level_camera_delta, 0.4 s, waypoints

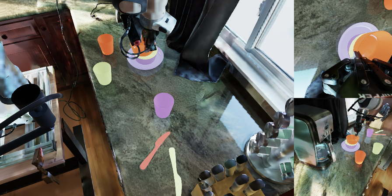R -5 569 698, -10 97 23, -31 -25 92, 2. Camera 679, -1 80 60, 100 1 0

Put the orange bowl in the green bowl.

R509528504501499498499
